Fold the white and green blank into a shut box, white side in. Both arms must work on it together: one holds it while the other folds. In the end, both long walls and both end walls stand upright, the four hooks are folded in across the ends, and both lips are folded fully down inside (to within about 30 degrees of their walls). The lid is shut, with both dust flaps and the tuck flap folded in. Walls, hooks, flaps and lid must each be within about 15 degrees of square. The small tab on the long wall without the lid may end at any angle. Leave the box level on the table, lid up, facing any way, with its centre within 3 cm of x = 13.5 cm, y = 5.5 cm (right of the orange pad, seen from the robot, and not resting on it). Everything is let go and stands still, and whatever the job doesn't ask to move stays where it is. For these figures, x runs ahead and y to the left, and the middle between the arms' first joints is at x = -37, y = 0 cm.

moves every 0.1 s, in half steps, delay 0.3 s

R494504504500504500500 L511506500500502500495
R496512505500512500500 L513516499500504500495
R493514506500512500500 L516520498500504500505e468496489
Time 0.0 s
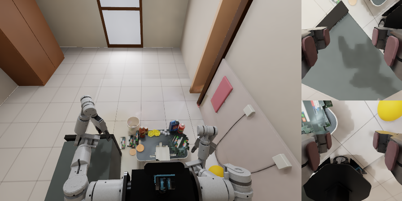C549 R625824357502600495575495434101e603780318 L410770381503600493576493435102e382728352

R495512507498512499500 L514520497502504501500e458488486
R495512507498512499500 L510518498
R495514507501512498500 L513518499500504500500
R493514506501512498500e505506489 L516518498e483500493
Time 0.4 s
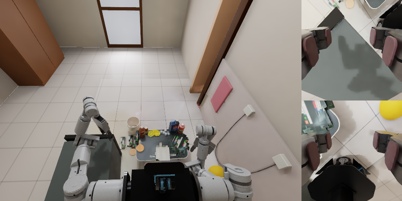C549 R623826359501600495571496429101e601780317 L415773381505600495574493433098e380728351

R494514504500512500500e509506493 L514518497500504500500e480496491
R499512506498512499500 L512516498
R495512507498512499500 L514518497502504501500
R495514507500512500500 L514520497
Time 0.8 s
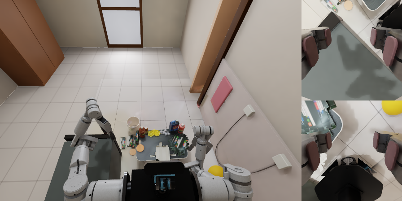C549 R618828361500600497566497425101e599780315 L420776382506600495573492432097e378728350

R495514507501512498500e510508491 L516520498500504500500
R496514505499512497500e515508491 L516520498e495506496
R499514506499512497500 L516520498500504500500e493506495
R497514507500512500500 L514520497502506501500
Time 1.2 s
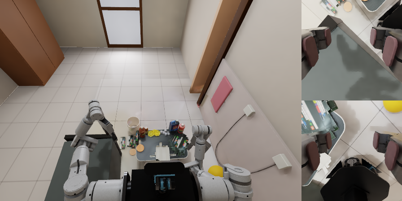C549 R615830363500600497559497419101e598780315 L424779382506600496571492430097e378729350

R496514505500512500500 L514518497
R498512506498512499500e518506494 L514518497500504500494
R495514507498512499500e523508497 L516518498501504498494
R499514506501510498500 L516520498
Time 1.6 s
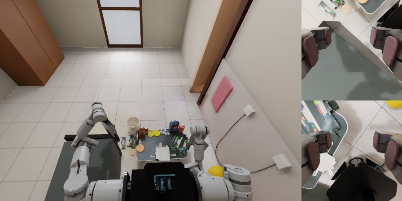C549 R613833366500600497554498416101e598781313 L429783382507600496569493428097e379731349

R499514506501512498500 L516520498500504500500
R495514507498512499500 L516520498500506500500
R495514507498512499500e522506499 L516520498
R497514507501512498500e530510495 L517518496502504501500
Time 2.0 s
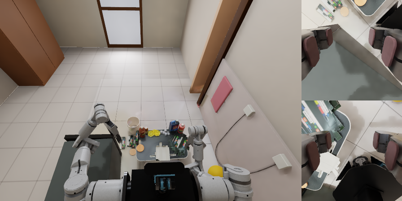C549 R610835368500600498547498412101e599781313 L434786383509600497568492427089e381734349

R501514507501510498500 L514518497
R500514504498512499500 L514518497500504500500
R497514507499512497500 L516520498500506500500e495504496
R497514507501512498500e525506498 L516520498e494504498
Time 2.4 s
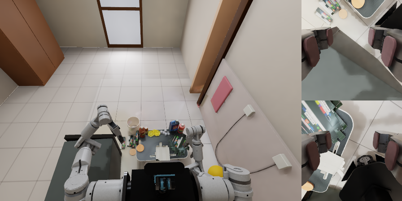C549 R606837370499600498541498409101e600782312 L438789383509600498566492425091e383736349

R498514506500512500500e535508500 L514518497500504500500
R503514508499512497500 L516518498
R499514508501512498500 L517520496502504501500
R497514507500512500500e520504500 L517520496503506499500
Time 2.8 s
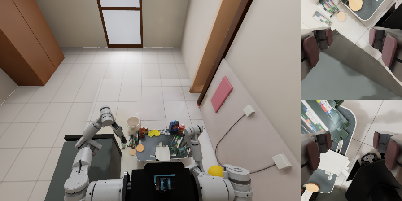C549 R602839372499600498536499407101e601782312 L443792383510599498564492424090e384737350

R499514508498512499500e529504504 L514518497
R502512510501512498500 L512518497500504500494
R501514507501512498500 L514520497500504500495
R499514508501512498500 L516520498
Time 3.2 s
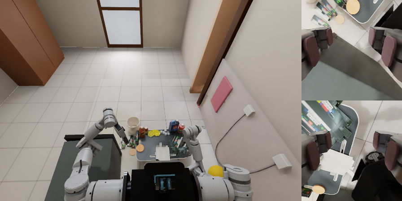C549 R599842374499600498527498404101e603782312 L448796383512599499562492422090e385739349

R497514507498512499500e526502505 L517520496500504500500
R497514507498512499500e534502508 L517520496
R502514510501510498500 L517518496502504501500
R500514511501512498500 L517518496
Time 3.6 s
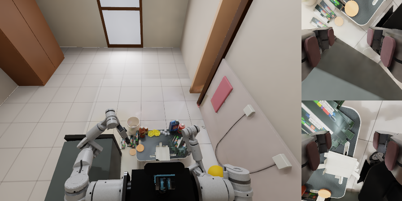C549 R595844376498600498521499402101e604783312 L453799384513599499560492421082e387740349

R499514508501512498500 L514518497500504500500
R499514508501512498500e526502505 L514520497
R497514507498512499500e533500510 L517520496500504500500
R502514510499510497500 L519520497
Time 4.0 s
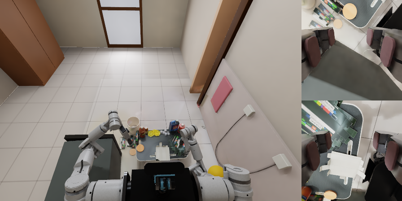C549 R595846379499600500513500401101e607782313 L458803384513599500558492419083e389742349

R502514512501512498500 L516518498500504500500
R498514510500512500500 L517518496e498502499
R498514510500512500500e521500507 L517520496502504501500e498502499
R498514510501512498500e527500509 L514520497
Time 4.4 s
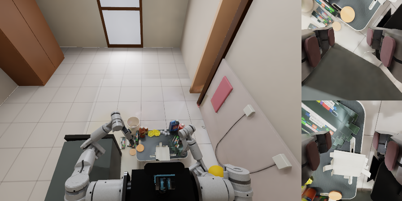C549 R592848381499600500506500400101e609782314 L463806384514599500557492418084e391744349

R502514510501510498500 L515518496500504500500
R508508506499508497500 L517518496501506498494
R511504500 L517518496502506496493
R511504500e530500506 L517520496502506496500
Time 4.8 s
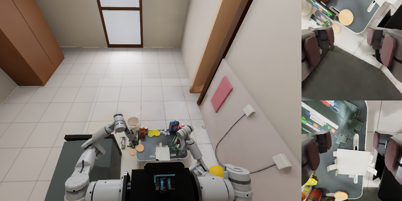C549 R587851383499600500499500400101e610782315 L467809384515599501555492417083e392745349

R513504501e537500505 L515520496501506498500
R519504502 L517520496501506498500
R516502503 L517518496502506496500
R507502499 L517520496502506496500
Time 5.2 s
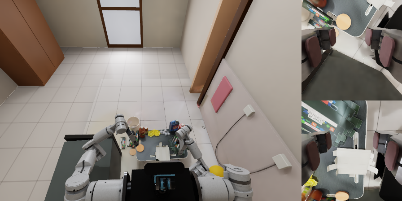C549 R587851382499600499498499400101e611781316 L472813384518598501552492415074e393747348

R503502497e529500504 L515520496501506498500e514524488
Re528498505 L513518495501506498500e516524487
R506502501 L520518493
L518520494501504498500
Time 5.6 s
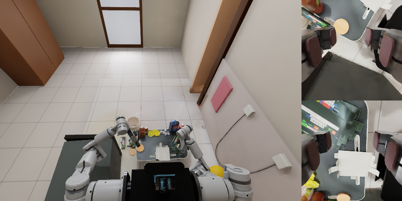C549 R588851382500600500497500400101e613781316 L477816384521598502548492413074e394750347

L517518496502506496500
L515518496501506498500
Re522498505 L517520496501506498500
Re524498506 L517520496502506496500e515526485
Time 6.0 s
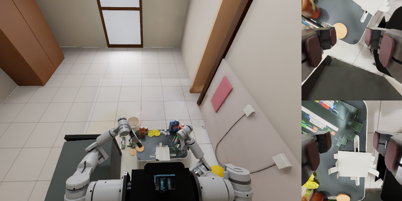C549 R588851382500600499497499400101e616781317 L482819384524597502545491411076e398754345

R506500502 L516520494e518528484
L520518493501504498495
L519518495501506498493
L518520494501506498500
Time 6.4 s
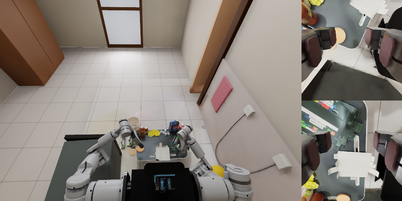C549 R589851382500600499497499400101e618781318 L487823384526596502542491410076e400757343

L518518494501506498500
L515518496501506498500e516524483
Re516498503 L517518496503504497500e517526481
Re518498503 L521520492502504496500
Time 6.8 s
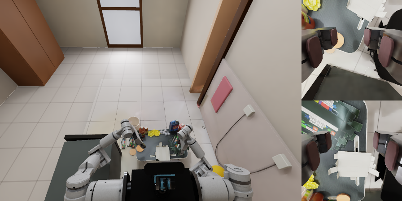C549 R589852382500600499497499400101e619781318 L492825384529596503538491408069e402760341

L517520492
L515518496501506498500
L519518495501506498500
L518520494501504498500e520522483
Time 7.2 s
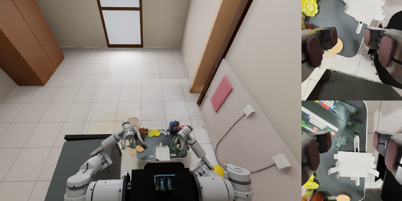C549 R589851382500600499497499400101e620780318 L496828384531595503536492407069e405763339

L519520495502506496500e522524479
L520520493501506498500
L518518494501504498500
L518518494501504498500
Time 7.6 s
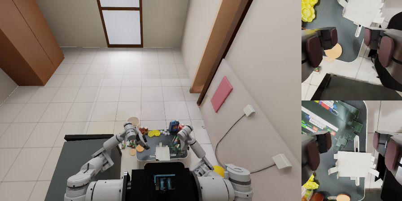C549 R589852382500600499497499400101e620780319 L502831384533594503532492406068e408765338

L516518494501506498500
Re513498501 L517518496501506498493e516518483
Re514498502 L517520496501504498494e521520481
L520520493502504496505
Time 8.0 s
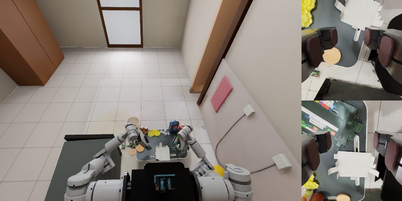C549 R589852382500600499497499400101e621780319 L507835384536593503529492405067e410768335

L518518494502506496500
L518518494
L518520494501504498500
L519520495503506499500e516514483
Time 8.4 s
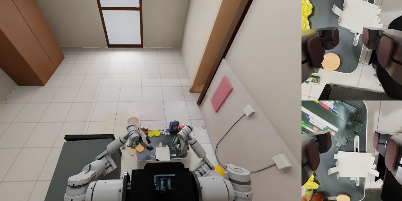C549 R589852382500600499497499400101e622780319 L512838384539592503526492404059e414770333

L516520494501506498500e518514484
L518518493502506496500
L519518495
L518520494501504498500
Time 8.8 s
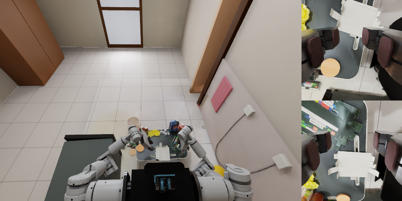C549 R589852382500600499497499400101e622780319 L517841384541591503522493403059e416772331

L518518494501506498500
L517518496501506498500
L519518495
L518520494501504498500
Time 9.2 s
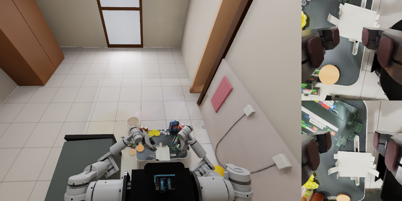C549 R589852382500600499497499400101e622780319 L521844384542590503520494402060e418773330

L518518494502506496500
L516520494502506496494
L516520494501504498495
L518520494501504498500
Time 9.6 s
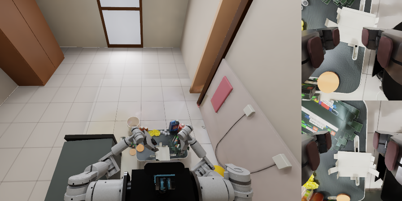C549 R589852382500600499497499400101e622780319 L527847384545589503517494402060e420774329

L519518495501506498500
L518518494501506498500
L519518495503506499500
L517520496503504499500
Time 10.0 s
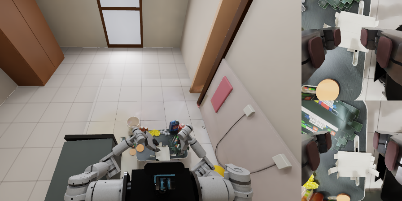C549 R589852382500600499497499400101e622780319 L532851384547588502514495401052e422774328

L516518494501504498500
L516520494501506498500
L519518497502506496500
Re511500500 L518518494
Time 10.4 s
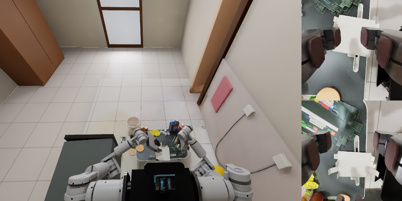C549 R589852382500600499497499400101e622780319 L537854384549587502511496401052e424774328

Re511500500 L518520494501504498500
L519520495502506496500
L518520494501506498500
L516520494501506498500
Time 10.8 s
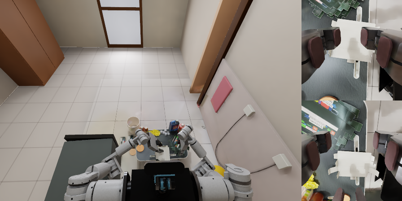C549 R588852382500600499497499400101e623780319 L542857384552586501508497400053e426774328

L517516496
L506512496
L507510494503504499493
L510514496503504499495
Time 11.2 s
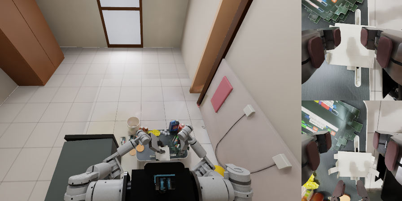C549 R589852382500600499497499400101e623780320 L547860384554584500504497400052e428774328

L511516494501504498505
L509514495
L506512496500504500500
L506512496
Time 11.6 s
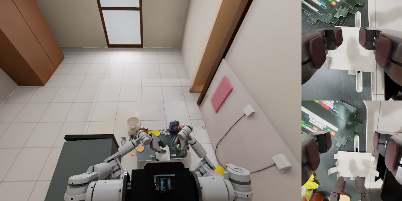C549 R589852382500600499497499400101e623780320 L549861384555584500503498400047e430774328

L506510496501502498500
L506510496
L502510494500504500500
L502510494
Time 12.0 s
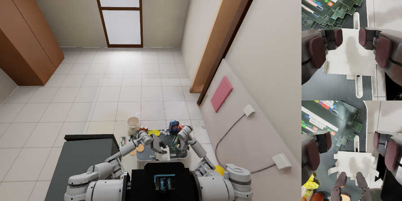C549 R589852382500600499497499400101e623780320 L553864383556583499501499400047e432773328

L502510496
L502508496
L502508496502502501500
L500508496
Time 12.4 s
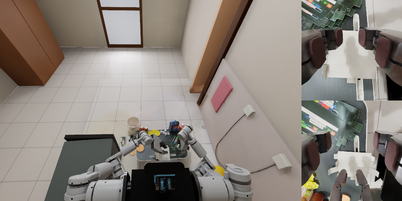C549 R589852382500600499497499400101e623780320 L554865383556583498499498400046e433773328

L501506494
L500506496501502498500
L499508497
L498508495
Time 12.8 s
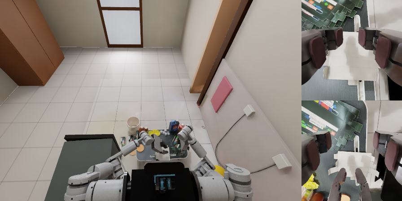C549 R589852382500600499497499400101e623780320 L555865383557582499499499400047e434773328

L498508495
L500506496e497494507
L500506496500504500500e497494507
L500506496
